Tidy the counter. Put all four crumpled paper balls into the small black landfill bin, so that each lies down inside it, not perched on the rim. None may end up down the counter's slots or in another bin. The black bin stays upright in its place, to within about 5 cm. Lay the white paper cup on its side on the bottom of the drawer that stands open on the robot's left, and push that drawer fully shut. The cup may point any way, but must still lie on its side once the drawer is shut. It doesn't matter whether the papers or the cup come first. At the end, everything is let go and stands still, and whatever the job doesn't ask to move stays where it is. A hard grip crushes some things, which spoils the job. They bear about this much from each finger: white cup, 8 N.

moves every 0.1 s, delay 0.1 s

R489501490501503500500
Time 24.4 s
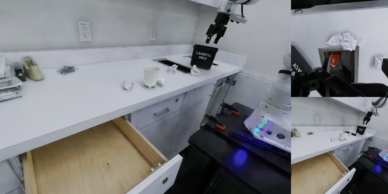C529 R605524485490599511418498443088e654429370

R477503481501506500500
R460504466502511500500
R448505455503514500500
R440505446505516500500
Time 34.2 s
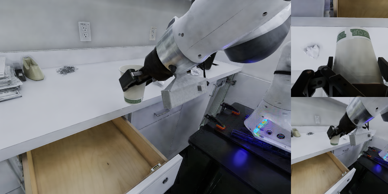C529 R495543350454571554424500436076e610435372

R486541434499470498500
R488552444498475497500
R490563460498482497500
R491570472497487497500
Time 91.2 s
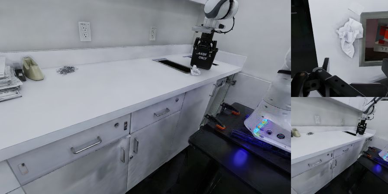C529 R601546497501600499442501582088e636431395

R500497499501503501500
R501495502
R501496504
R501496504
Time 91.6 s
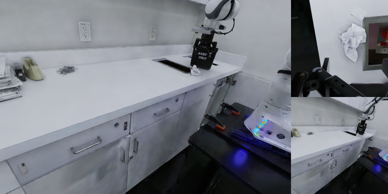C529 R600546495500600500444500583088e637431393

R501497504
R501498503
R501498503
R501499503
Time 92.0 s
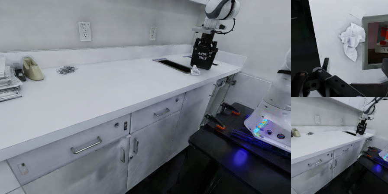C529 R601546495500600500445500584088e638430392

R500499502
R499499502
hold
hold
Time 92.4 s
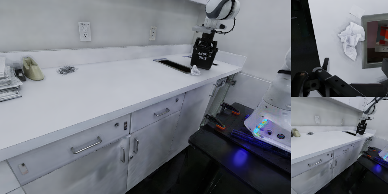C529 R601545496500600500445499584088e638430392

hold
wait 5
R499508499500509499500
R497515498500518499500
R495527497500531499500
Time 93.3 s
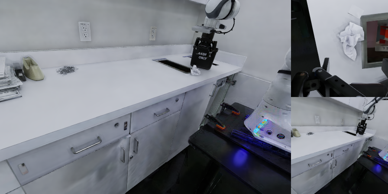C529 R601546496500600500449500586088e637431393

R493536497500540500500
R492543497501539500500
R492547497501536501500
R492551497501524502500
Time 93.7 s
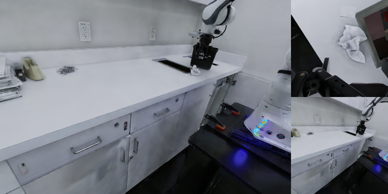C529 R600555495503600499483501599088e634432397

R493553498501514503500
R495549499501507503500
R496545500501504502500
R496529500501503502500
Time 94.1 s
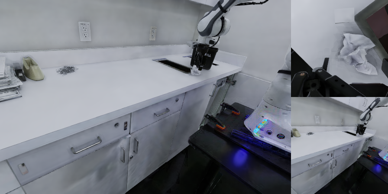C529 R599570494503600499498501600088e628435403

R496516500502502502500
R496505501502501503460
R496499501502501503460
R496498500502501503460
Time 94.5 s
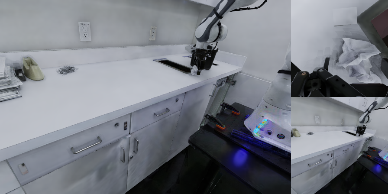C529 R599576494504600499499501600081e625437407

R496498500502501503460
R497499499501501503460
R499499497500500502460
R500499497500499501460
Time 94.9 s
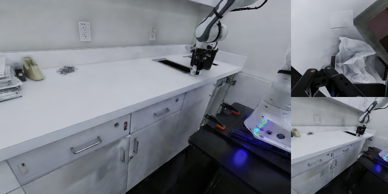C529 R598575495502600500500500600068e625437407

R500499497
R500499497
R500499497
R500499498
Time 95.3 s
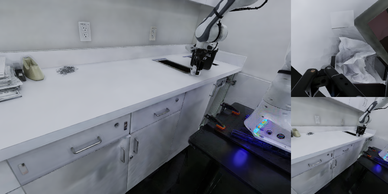C529 R598575495501600500500500600068e625437407

hold
hold
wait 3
R501485501
R501470501
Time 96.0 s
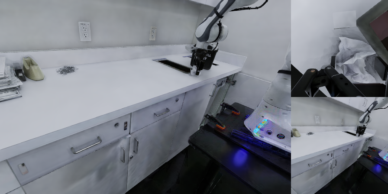C529 R598575494501600500499500600068e626436406

R501446500
R502426499
R505412502500499499490
R508405505500498498490
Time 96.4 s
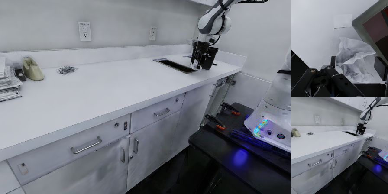C529 R597562494499600500498500600068e630433400

R515411520501489496490
R521419534502481495490
R528439552503471494490
R533456565504464493490
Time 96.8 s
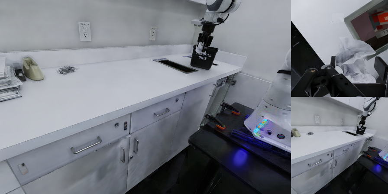C529 R598534499496600503485497599068e639430391

R537472574504460491490
R537483579504458490490
R534488582503457491490
R530490583502457492490
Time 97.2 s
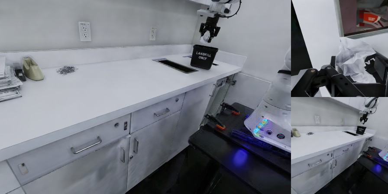C529 R608522518497599510446490584068e637432397

R529490584502457493490
R529490584502457493490
R524509572503463499490
R518528561504469505490
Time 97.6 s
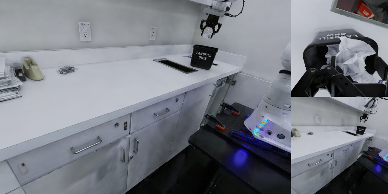C529 R615518536496599514417489555068e632437408

R510551541503480510490
R506563528503489514490
R503567518503494515490
R501567511502497514490
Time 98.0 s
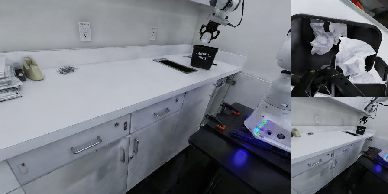C529 R619529549480597516408476531068e632443420

R502557508502498509490
R501548506501500505490
R500531506501500502520
R499518505500500500520
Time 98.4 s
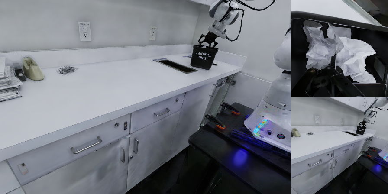C529 R619545550470594516410466529068e633447425

R501510506500500500520
R502506506500500500514
R503506506500501500505
R503506506
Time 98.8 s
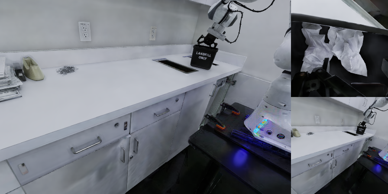C529 R618547550470594516410466529088e633448426

R503506506
R502505505
R501504505
R500502504
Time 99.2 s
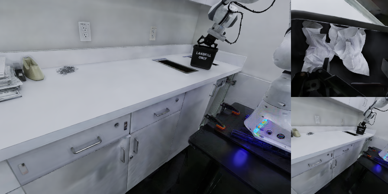C529 R619548551469594516411466529088e633448427

R500500503
R500499501
hold
hold
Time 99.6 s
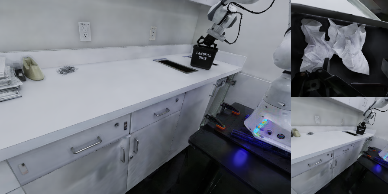C529 R619549552469594517411466529088e633449428

hold
R500500498
R500500498
R500500498
R500500498
R500500498
R500500498
R500500498
R500500498
R500500498
hold
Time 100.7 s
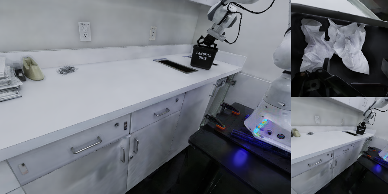C529 R619549552470594517411466530088e633449428

R500488498
R500477498
R500457498500500496500
R500440497499500492500
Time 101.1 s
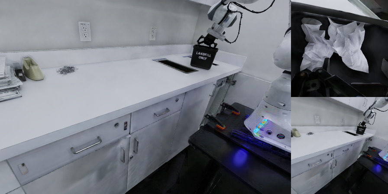C529 R619547552471594517410467530088e633448427

R500432496498501485500
R500431496497502480500
R500444497497502480500
R500458498497502483500
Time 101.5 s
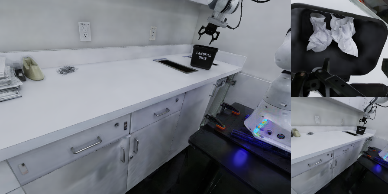C529 R619528552486598516407482530088e632445423

R502478500498502489500
R503491501498501494500
R504499501498501497500
R504501502
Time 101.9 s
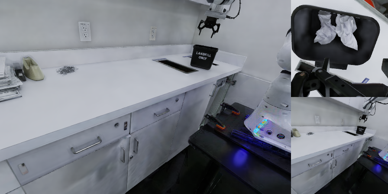C529 R619520551497599515406492532088e630444421

R502501502
R500500502
R499500502
R499500502
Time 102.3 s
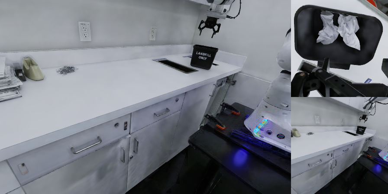C529 R620520551498599514406494533088e629445422

hold
hold
hold
hold
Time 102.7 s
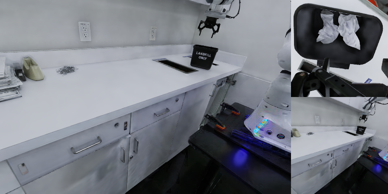C529 R620520552499599514406495533088e629446422

hold
hold
hold
hold
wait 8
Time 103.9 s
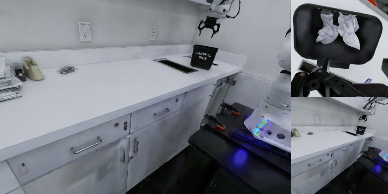C529 R620520552499599514406494533088e629446422

done
